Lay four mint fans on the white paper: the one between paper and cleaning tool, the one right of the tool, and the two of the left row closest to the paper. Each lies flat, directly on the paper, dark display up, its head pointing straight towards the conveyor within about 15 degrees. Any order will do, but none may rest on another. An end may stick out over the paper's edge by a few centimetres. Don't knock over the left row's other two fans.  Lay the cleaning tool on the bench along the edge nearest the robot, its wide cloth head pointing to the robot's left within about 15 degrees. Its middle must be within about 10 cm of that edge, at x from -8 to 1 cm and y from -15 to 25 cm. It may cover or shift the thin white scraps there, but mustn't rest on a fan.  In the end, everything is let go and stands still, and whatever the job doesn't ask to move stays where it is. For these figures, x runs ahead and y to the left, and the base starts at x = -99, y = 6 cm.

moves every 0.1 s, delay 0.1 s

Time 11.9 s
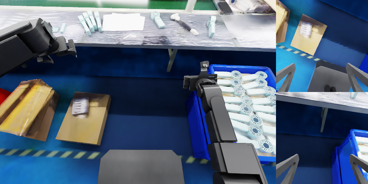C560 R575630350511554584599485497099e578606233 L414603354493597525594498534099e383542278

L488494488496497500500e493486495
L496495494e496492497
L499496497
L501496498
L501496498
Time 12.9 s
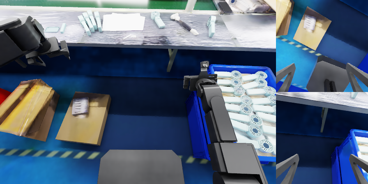C560 R575630350511554584599485497099e579606232 L410601350492598519592500539099e381537277

hold
R506499496500501500500e504499496
R523499485501504501500e515496485
R548498468501507502500e532491468
R571493451500510501500e549482453
R584481444501511499500e561472446
R576467444503508499500e564461445
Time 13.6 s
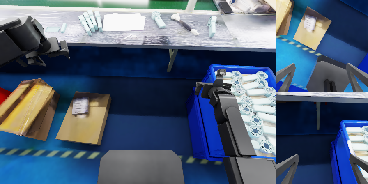C560 R592630337517554582599492485099e589602220 L410601350492598519592500539099e381537277

R563459446503506500500e563452448
R550455451501503500500e560444455
R533454460500500500500e555440465
R519456469499498501500e548440476
R506464476498496501500e539446485
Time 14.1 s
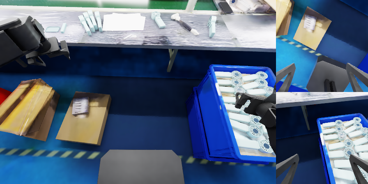C560 R619614312523555580596498473099e616580198 L410601350492598519592500539099e381537277

R500472484498496500500e528457492
R495482491498496501500e518472497
R496490497e509486500
R498494500
R498497500
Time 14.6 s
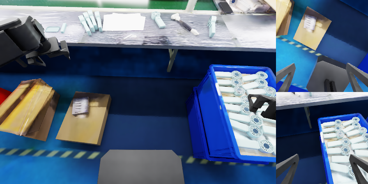C560 R620605306519557580597500476099e626565194 L410601350492598519592500539099e381537277

R498497500
R498497500
R498497500
R499498500
hold
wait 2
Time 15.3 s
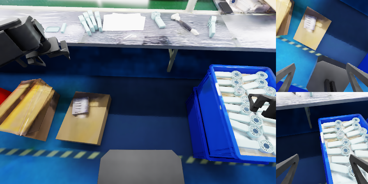C560 R620604306519557580597499477099e627564195 L410601350492598519592500539099e381537277

hold
B505500499
B510500499
B515501499
B519501499
B520501499
B520501499
B520501499
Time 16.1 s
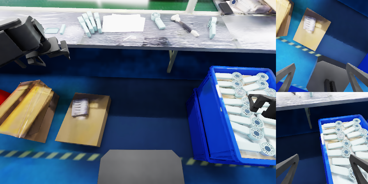C560 R620605306519557580597499477099e627564194 L410601350492598519592500539099e381537277

B520501499
B520502499
B521502499
B521502499
B521502499
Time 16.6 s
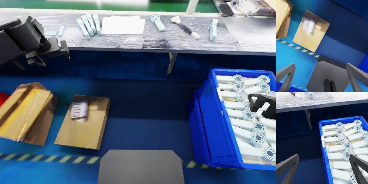C560 R620605306519557580597499477099e627564194 L410601350492598519592500539099e381537277

B521502499
B520502499
B520501499
B520501499
B520501499
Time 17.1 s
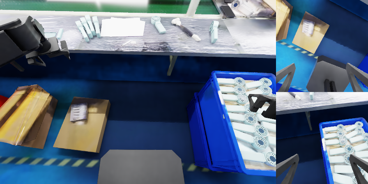C560 R620605306519557580597499477099e627564194 L410601350492598519592500539099e381537277

B520502499
B520502499
B521502499
B521502499
B521501499
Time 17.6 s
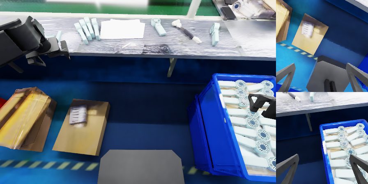C560 R620605306519557580597499477099e627564194 L410601350492598519592500539099e381537277

B521501499
B520501499
B520502499
B520502499
B520502499
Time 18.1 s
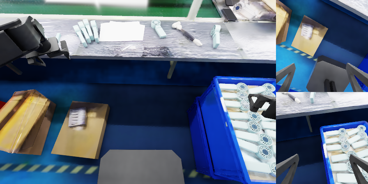C560 R620605306519557580597499477099e627564194 L410601350492598519592500539099e381537277

B520502499
B520502499
B520501499
B521501499
B521501499
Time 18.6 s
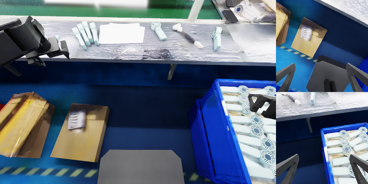C560 R620605306519557580597499477099e627564194 L410601350492598519592500539099e381537277

B521502499
B521502499
B520502499
B520502499
B520501499
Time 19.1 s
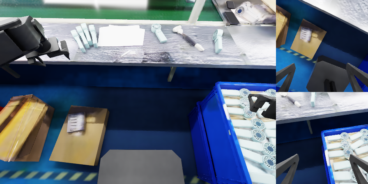C560 R620605306519557580597499477099e627564194 L410601350492598519592500539099e381537277

B520501499
B520501499
B520502499
B520502499
B521502499
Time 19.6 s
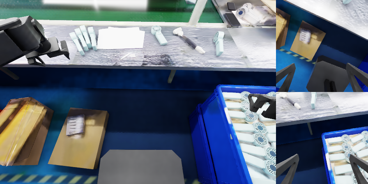C560 R620605306519557580597499477099e627564194 L410601350492598519592500539099e381537277

B521502499
B521501499
B521501499
B520501499
B520502499
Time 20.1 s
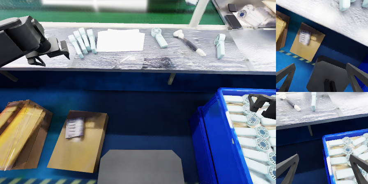C560 R620605306519557580597499477099e627564194 L410601350492598519592500539099e381537277

B520502499
B520502499
B520502499
B521501499
B521501499
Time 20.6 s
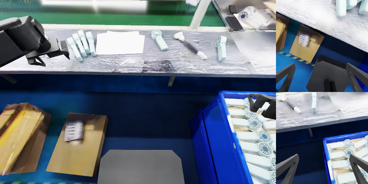C560 R620605306519557580597499477099e627564194 L410601350492598519592500539099e381537277

B521501499
B520502499
B520502499
B520502499
B520502499
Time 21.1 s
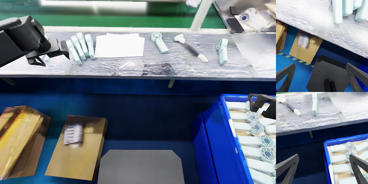C560 R620605306519557580597499477099e627564194 L410601350492598519592500539099e381537277

B521501499
B521501499
B521501499
B520501499
B520502499
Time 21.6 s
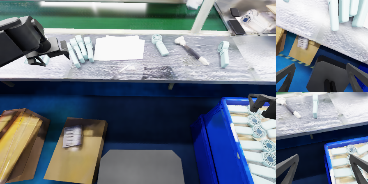C560 R620605306519557580597499477099e627564194 L410601350492598519592500539099e381537277

B520502499
B520502499
B520502499
B520501499
B520501499
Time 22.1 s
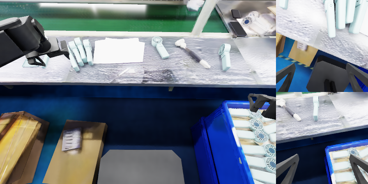C560 R620605306519557580597499477099e627564194 L410601350492598519592500539099e381537277

B521501499
B521502499
B521502499
B521502499
B520502499
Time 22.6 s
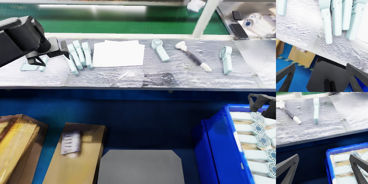C560 R620605306519557580597499477099e627564194 L410601350492598519592500539099e381537277

B520501499
B520501499
B520501499
B520501499
B520502499
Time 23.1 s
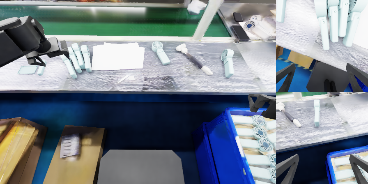C560 R620605306519557580597499477099e627564194 L410601350492598519592500539099e381537277

B521502499
B521502499
B521502499
B521501499
B520501499
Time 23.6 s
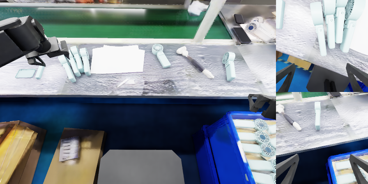C560 R620605306519557580597499477099e627564194 L410601350492598519592500539099e381537277

B520501499
B520501499
B520501499
B520502499
B520502499
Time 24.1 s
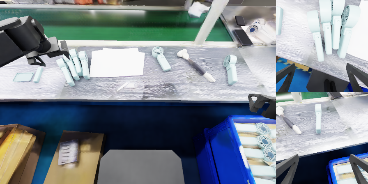C560 R620605306519557580597499477099e627564194 L410601350492598519592500539099e381537277

B520502499
B521502499
B521501499
B521501499
B521501499
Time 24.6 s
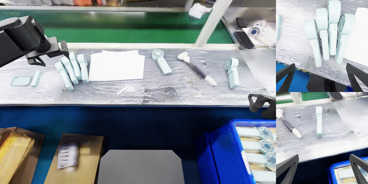C560 R620605306519557580597499477099e627564194 L410601350492598519592500539099e381537277

B520501499
B520501499
B520501499
B520502499
B520502499
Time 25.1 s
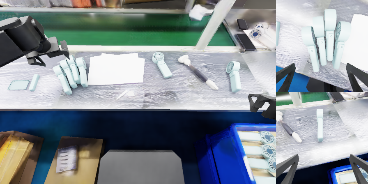C560 R620605306519557580597499477099e627564194 L410601350492598519592500539099e381537277

B520502499
B520502499
B521501499
B521501499
B521501499
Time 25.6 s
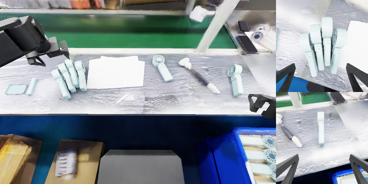C560 R620605306519557580597499477099e627564194 L410601350492598519592500539099e381537277

B521501499
B520501499
B520501499
B520501499
B520501499
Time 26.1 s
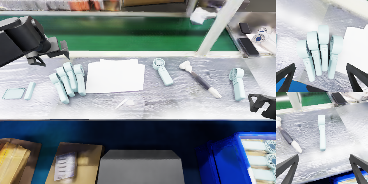C560 R620605306519557580597499477099e627564194 L410601350492598519592500539099e381537277

B520501499
B520501499
B520502499
B521502499
B516501499
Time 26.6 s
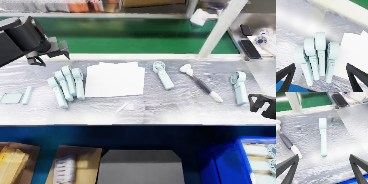C560 R620605306519557580597499477099e627564194 L410601350492598519592500539099e381537277

B511501499
B506501499
hold
hold
hold
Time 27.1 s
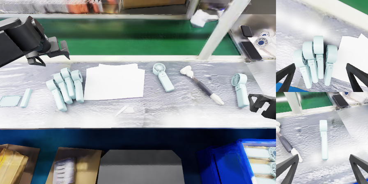C560 R620605306519557580597499477099e627564195 L410601350492598519592500539099e381537277

R501505504500500500492 L498505504500499500494
R502512508500500500492 L496510507500499500494
R506521515500501500479 L491521511499498500481
R510528518500502500483 L489530514498498500485
R511532519500502499476 L487537513497496500479
R510535517499502500484 L485536512497496500487
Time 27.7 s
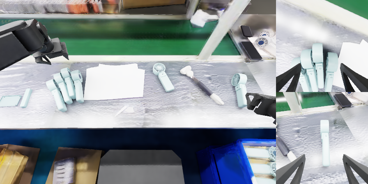C560 R621611312518556581598499479069e627567200 L407608356492597521593500537073e383539280

R507530513498502501485 L487527509498496500487
R507522509499502501494 L489520505498496500494
R504512505 L494513501498498499500
R502508501 L497509498
R499504501 L498506497
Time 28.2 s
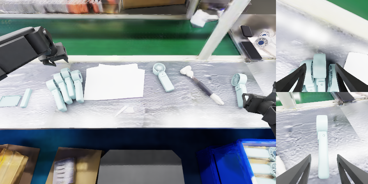C560 R624621317519557580598498478050e626572206 L404616360491598519592501540056e387543283

R498503501 L499506497
R498502501 L499506497
L499506497
L500505497
L500502499
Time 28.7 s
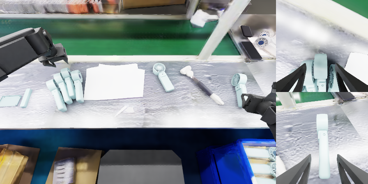C560 R623621317519557580597499477050e625573206 L403617359491598518591501540056e387544283

hold
hold
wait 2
R500507500 L500507500
R500514500 L499513501
R500521499 L498519499
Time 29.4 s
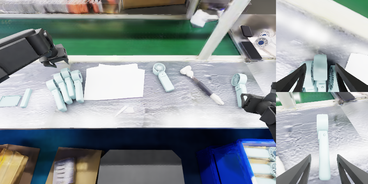C560 R623623317519556580597499478050e625573206 L403619360492598519592500540056e388545283

R501522498 L497520499
R502519499 L497517499
R502516499 L498515500
R502509499 L499507500
R501503499
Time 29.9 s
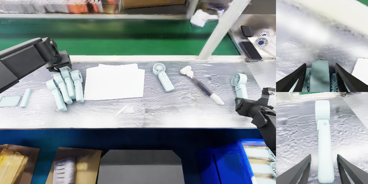C560 R623632317519557580597499477050e622577207 L403627360492598518592500540056e390549284

L499498500
L498498500
L499498500
L498498500
L499498500
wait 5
R500499500500500500460 L500499501501499500460
R500499500500500500460 L500499501501499500460
R500499500500500500465 L501500499500500500460
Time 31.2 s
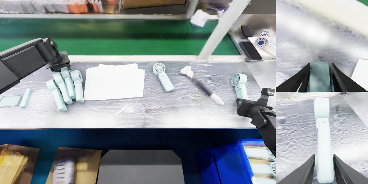C560 R624632317519557580597499477029e622577207 L403627360491598519591500541036e391549284

R500499500500500500478 L501501499499500500470
R500499500500500500478 L501500499500500500470
R500499500500500500478 L499500499500500501470
R500490500 L500489499
R500481500 L501478500
R499465501 L501457503
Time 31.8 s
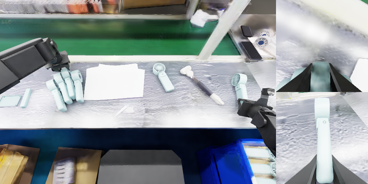C560 R623632317519558579597500477023e622576207 L404627359492598517591500542031e390548284

R501451501 L498440507503501501490
R502452503503498498490 L498443510504502501490
R500462503503498498490 L500458508504502501490
R499481500 L501479504
R500491499 L500490503
